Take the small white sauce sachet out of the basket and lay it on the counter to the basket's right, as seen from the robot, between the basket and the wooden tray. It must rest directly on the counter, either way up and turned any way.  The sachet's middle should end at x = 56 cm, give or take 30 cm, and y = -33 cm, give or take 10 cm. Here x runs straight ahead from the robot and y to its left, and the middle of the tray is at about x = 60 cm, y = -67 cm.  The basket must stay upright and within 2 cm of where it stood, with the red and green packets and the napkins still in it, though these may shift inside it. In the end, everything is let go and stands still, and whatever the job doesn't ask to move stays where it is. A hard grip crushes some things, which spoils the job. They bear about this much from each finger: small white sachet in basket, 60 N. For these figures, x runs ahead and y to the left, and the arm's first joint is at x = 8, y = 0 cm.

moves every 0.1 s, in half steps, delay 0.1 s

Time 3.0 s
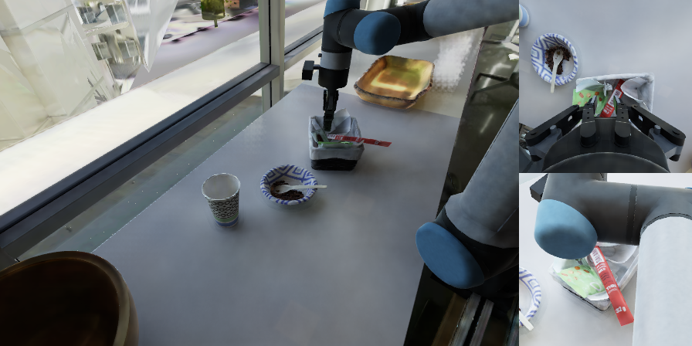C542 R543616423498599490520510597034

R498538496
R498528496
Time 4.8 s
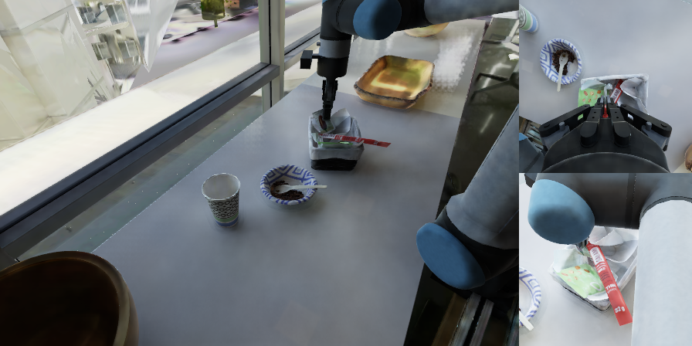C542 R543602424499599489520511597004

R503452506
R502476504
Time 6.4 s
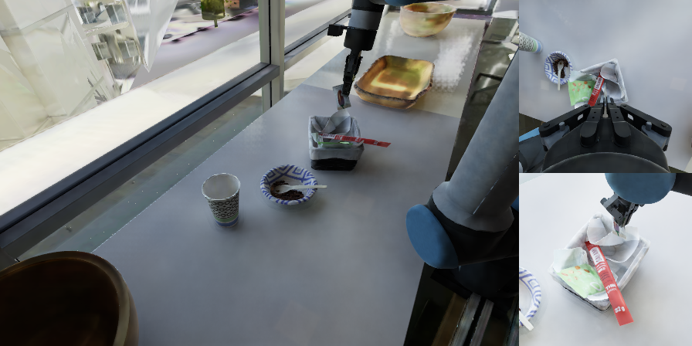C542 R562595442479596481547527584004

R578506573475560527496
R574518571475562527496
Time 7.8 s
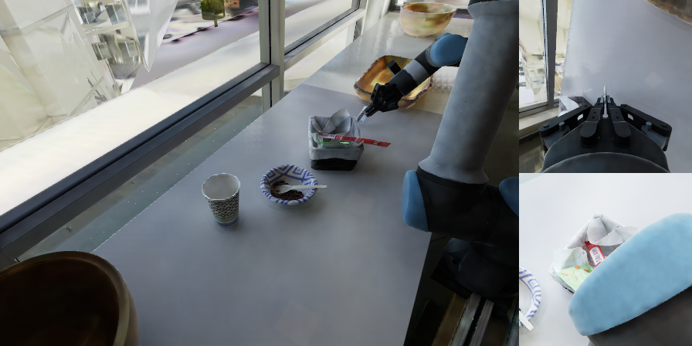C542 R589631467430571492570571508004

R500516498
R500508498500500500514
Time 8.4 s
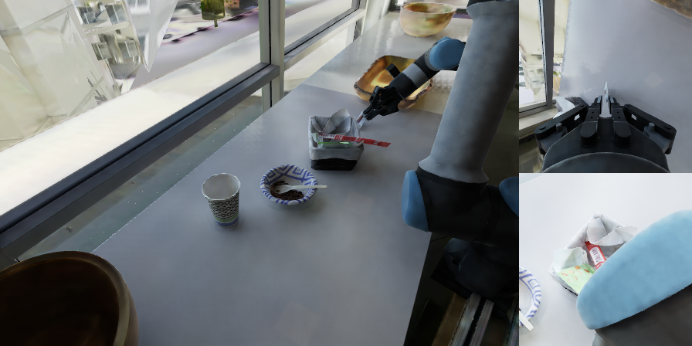C542 R589632467430571493570571508014

hold
hold
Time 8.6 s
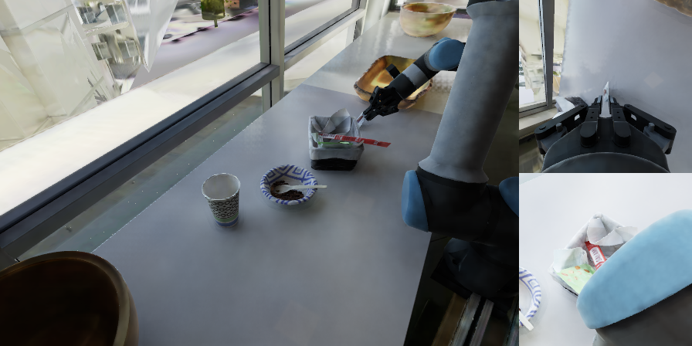C542 R589633467430571493570571508014

R502500500500500500514
R506500499500500500514
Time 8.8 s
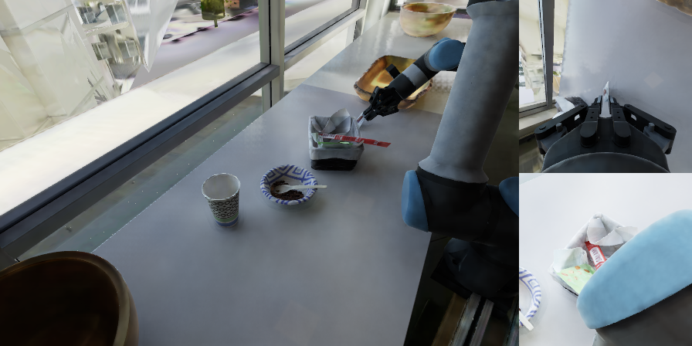C542 R589633467430571493570571508016

R516500502500500500512
R525498503
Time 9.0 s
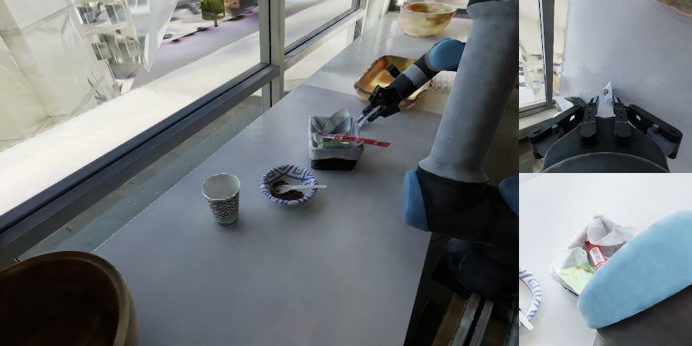C542 R590633467430571493570571508028

R539484505
R547472506
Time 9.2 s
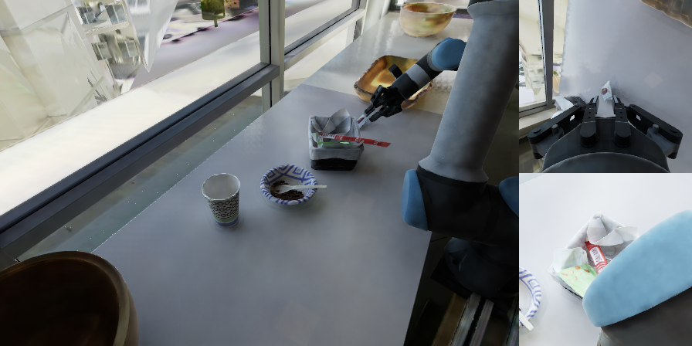C542 R592632467430571492570571507028

R539442505501500492536
R525420505502500484536
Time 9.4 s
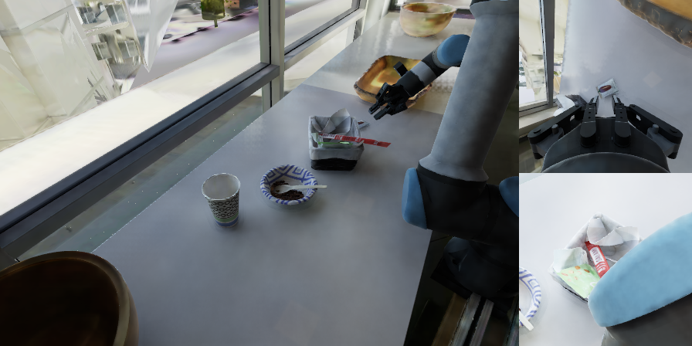C542 R597629468430571492571570507030

R510402503503500473540
R509402505504500471540
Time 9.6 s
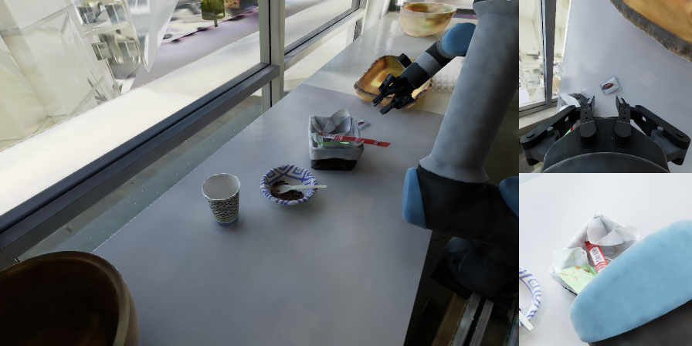C542 R598621468435576492575565508056

R504416503503500475529
R504430503504500483516
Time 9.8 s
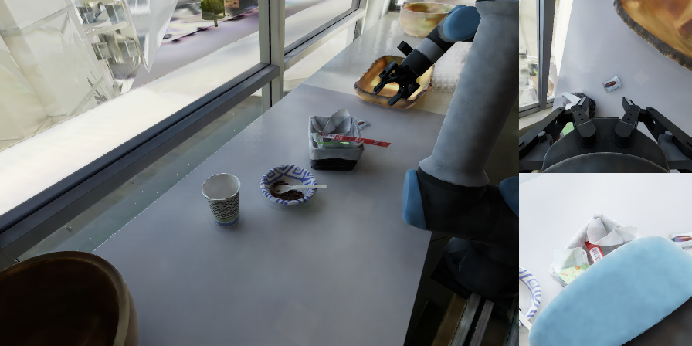C542 R598613468442581493581558508082

R502460502501500492500
R500478502
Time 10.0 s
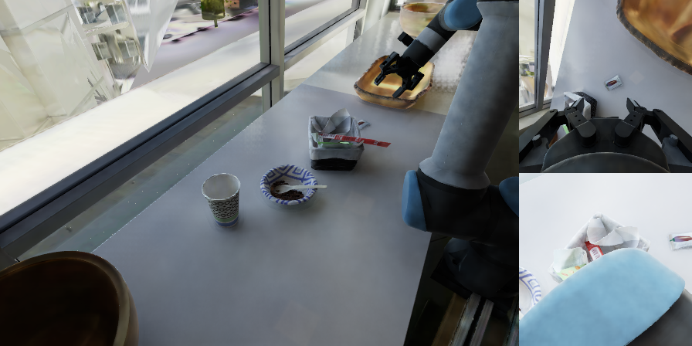C542 R599609468445583494583556508085

R500492502
R500494502
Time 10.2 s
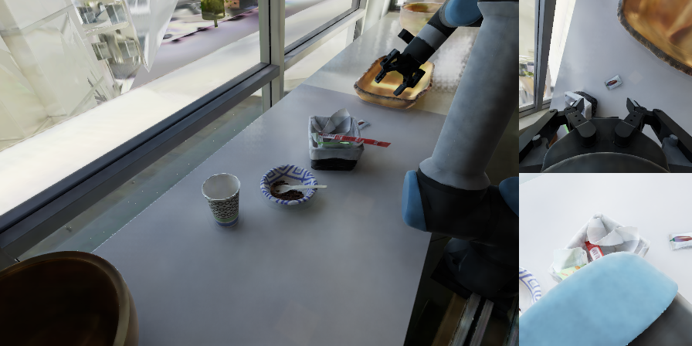C542 R598609468445583493583556508085

R500494502
R500494502
R500496500
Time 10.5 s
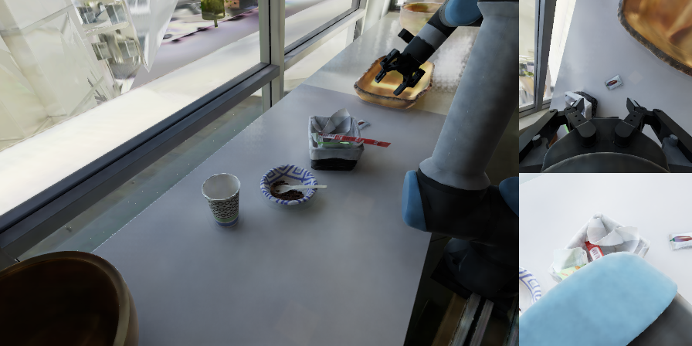C542 R599608468445583494583555508085

hold
hold
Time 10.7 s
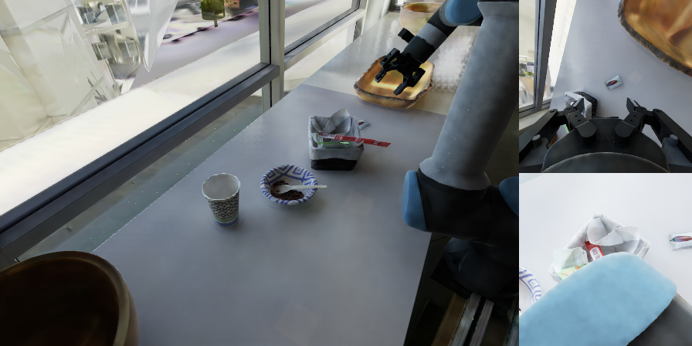C542 R599608468445583494583555508085

hold
hold
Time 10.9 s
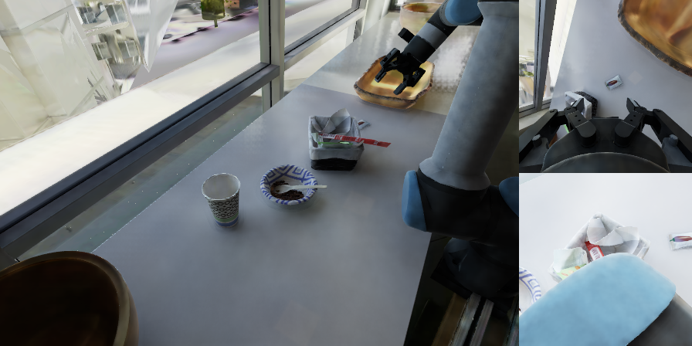C542 R599608468445583494583555508085

hold
hold
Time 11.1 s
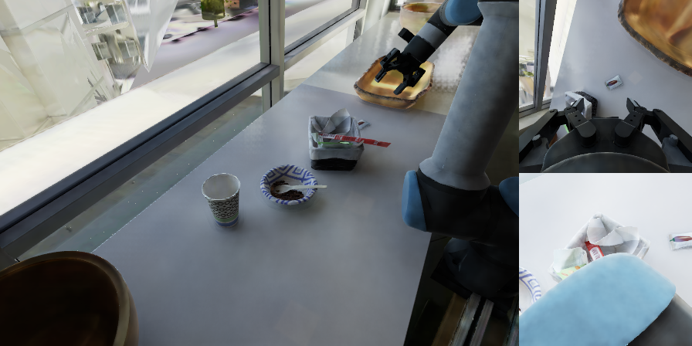C542 R599608468445583494583555508085

hold
hold
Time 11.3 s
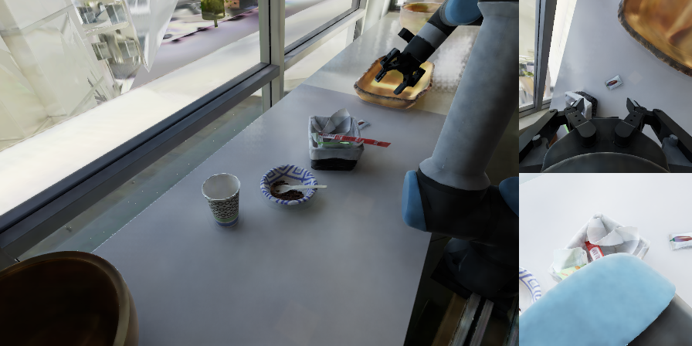C542 R599608468445583494583555508085

hold
hold
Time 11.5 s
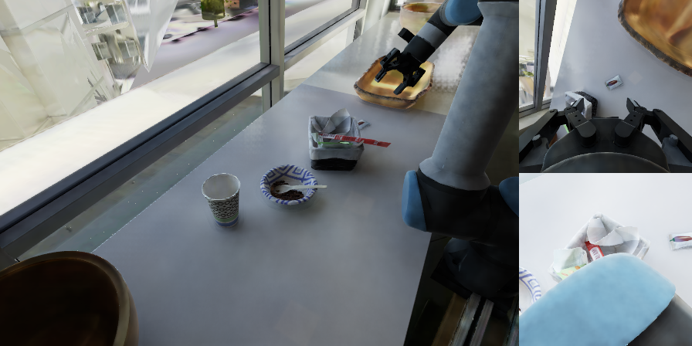C542 R599608468445583494583555508085

hold
hold
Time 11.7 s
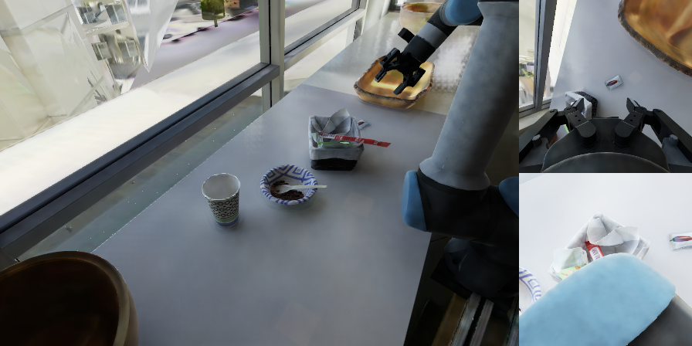C542 R599608468445583494583555508085

hold
hold
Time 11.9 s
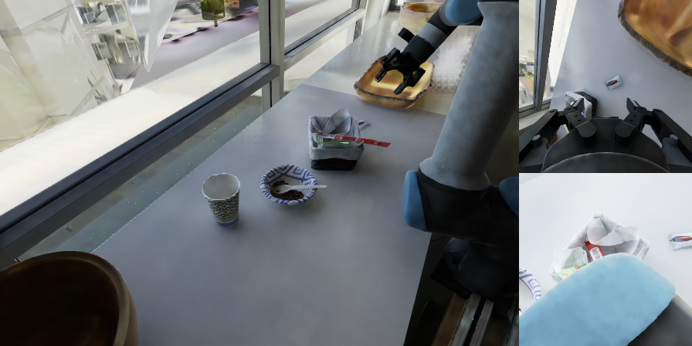C542 R599608468445583494583555508085

done
